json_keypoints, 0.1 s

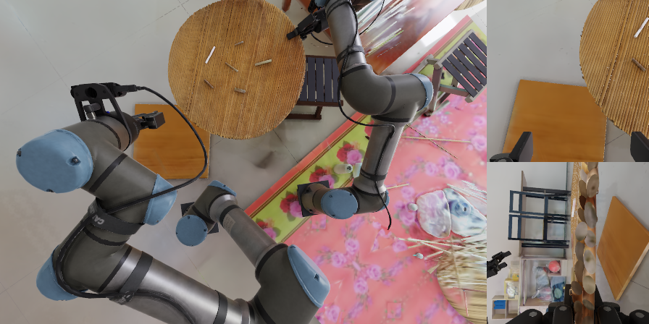R 695 -203 362, -30 94 -16, 11 -14 -98, 16. L 375 337 553, 50 -1 -87, -2 -100 0, 88. Camera 177 122 1081, 6 -8 -99, -15 -99 7
{"right": {"points": [731.1, -315.8, 381.9, 693.1, -200.6, 379.9, 697.1, -205.5, 344.6]}, "left": {"points": [314.6, 338.4, 657.3, 373.6, 283.3, 553.4, 375.9, 390.9, 553.5]}}

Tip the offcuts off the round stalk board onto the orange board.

{"right": {"points": [745.7, -261.4, 369.1, 709.8, -147.6, 352.5, 713.0, -151.2, 333.1]}}
